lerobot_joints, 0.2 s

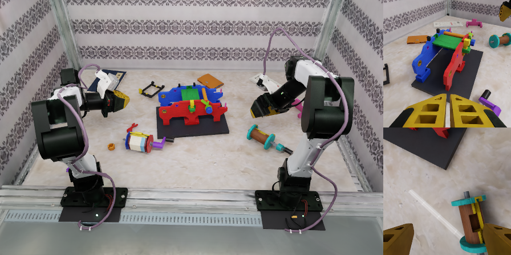R joints -4 78 60 -63 -32 -33, 258 -235 139, 17 50 -85, 56 -76 -34, 64. L joints 17 64 38 -27 70 52, 267 225 188, 49 -82 -30, -86 -51 0, 0. Camera -534 -14 820, 73 2 -69, 2 -100 0
{"right_j1.pos": -3.9, "right_j2.pos": 78.3, "right_j3.pos": 60.4, "right_j4.pos": -62.8, "right_j5.pos": -31.5, "right_j6.pos": -33.4, "right_grip.pos": 69, "left_j1.pos": 17.3, "left_j2.pos": 64.0, "left_j3.pos": 38.0, "left_j4.pos": -27.2, "left_j5.pos": 69.6, "left_j6.pos": 51.9, "left_grip.pos": 0}

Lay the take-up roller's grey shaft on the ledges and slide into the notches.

{"right_j1.pos": -3.6, "right_j2.pos": 82.6, "right_j3.pos": 62.5, "right_j4.pos": -65.9, "right_j5.pos": -23.1, "right_j6.pos": -44.9, "right_grip.pos": 68, "left_j1.pos": 17.3, "left_j2.pos": 64.0, "left_j3.pos": 38.0, "left_j4.pos": -27.2, "left_j5.pos": 69.6, "left_j6.pos": 51.9, "left_grip.pos": 0}
